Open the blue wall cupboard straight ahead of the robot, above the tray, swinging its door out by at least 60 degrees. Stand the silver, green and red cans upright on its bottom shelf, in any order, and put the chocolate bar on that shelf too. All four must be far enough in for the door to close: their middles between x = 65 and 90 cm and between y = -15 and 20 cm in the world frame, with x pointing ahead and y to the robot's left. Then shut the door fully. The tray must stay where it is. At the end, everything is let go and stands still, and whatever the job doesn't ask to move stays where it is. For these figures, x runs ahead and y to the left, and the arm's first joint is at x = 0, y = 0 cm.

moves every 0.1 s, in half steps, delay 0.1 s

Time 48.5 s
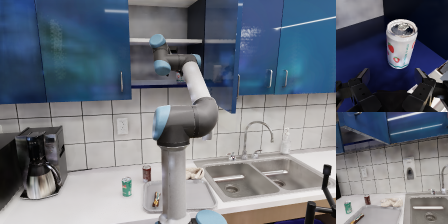C513 R508524585529560575593499464079

R416564296496468502500
R424580291496468502500
R429596281496466502500
R439604286496466502500
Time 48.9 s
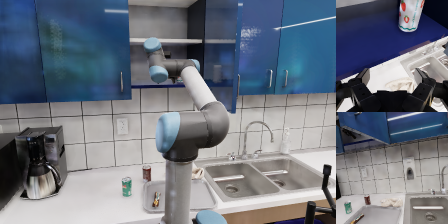C513 R497532561518562576597499477079

R452598310496470502500
R466578353496476502500
R481550401498484502500
R491528439500490502500
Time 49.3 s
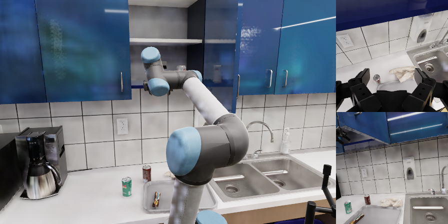C513 R490545539509564576599499489079

R496510465
R500500480
R502496486
R501492490
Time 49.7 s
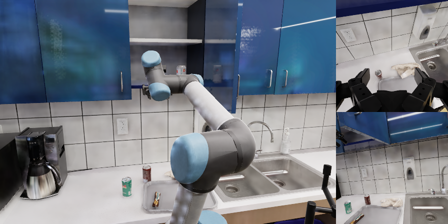C513 R489548535506565576600500492079

R501492490
R501494494
R500496496
hold
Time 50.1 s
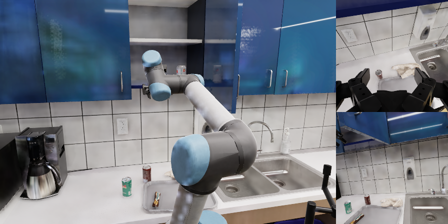C513 R489547533505564576600500493079

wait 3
R497506506
R492522517
R484546536
R474578557
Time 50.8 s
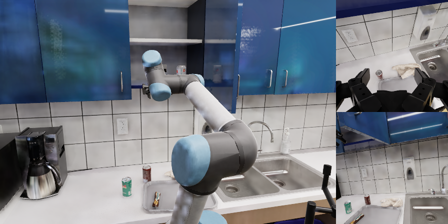C513 R489547533505564577600500493079

R463616579496500500500
R456654594
R451690603494500499500
R448722605494500499500
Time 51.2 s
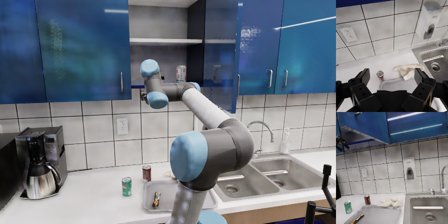C513 R485558541505564577600501493079

R459682580494500499500
R462702572494498499500
R463722562494498499500
R466756553492498499500
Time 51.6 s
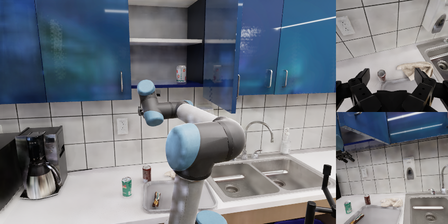C513 R480580551505565576600501493079

R474712539494498499500
R479728524494500499500
R485738504494500499500
R494760485492500499500
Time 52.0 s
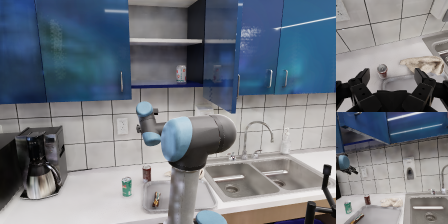C513 R477606556504566575600500494079

R498710482494500499500
R506712464494498499500
R512708449494498499500
R517712431494498499500
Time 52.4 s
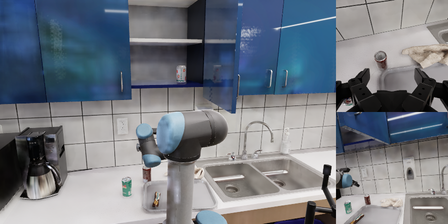C513 R476633554504567574600500494079

R525710414492498499500
R530694405492498499500
R533672399494500499500
R533646401494500499500
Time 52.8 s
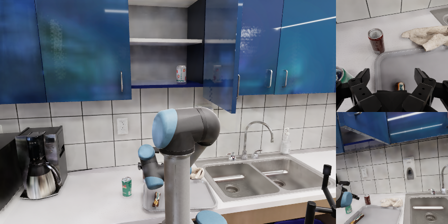C513 R479656545503569573600500495079

R532620411
R528592425
R522568444
R514546463
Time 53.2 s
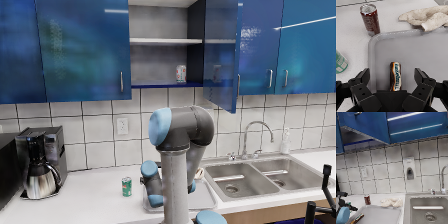C513 R482670535503570572600501495079

R509530477
R505520489
R505516494
R502512496
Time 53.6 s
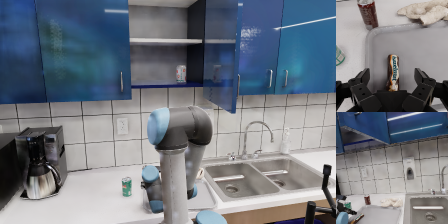C513 R483674531503570572600501496079

R502512498
R502510498
R502508498
R502504500
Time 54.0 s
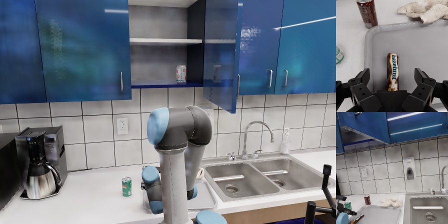C513 R484675531503570571600500495079

hold
hold
hold
hold
R500508504500500500477
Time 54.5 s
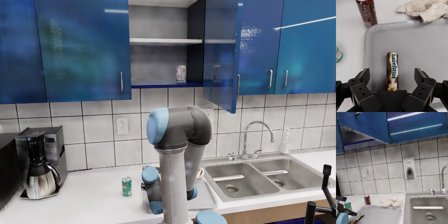C513 R484675531503571571600500495079

R499516508500500500477
R501526512500500500477
R500532514
R500536516500500500485
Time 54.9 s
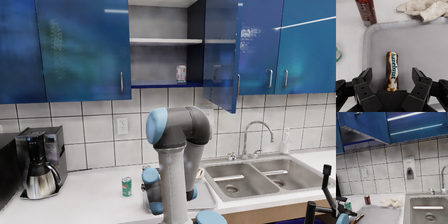C513 R484677532504571571600500495064

R500538516
R498538518
R498538518
R498538518500502500500
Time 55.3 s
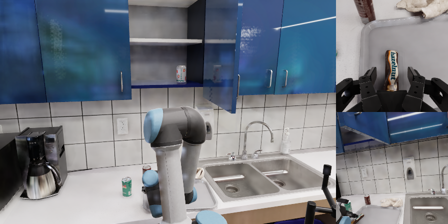C513 R484681533504571571600500495056

R500538518
R500538518
R500538516
R500528514
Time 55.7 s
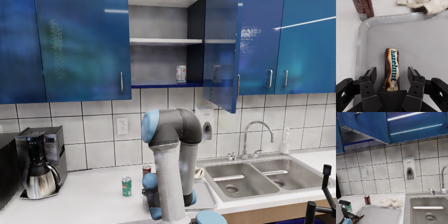C513 R484686535504571570600500494056

R499526512
R499522510
R499520510
R499516508
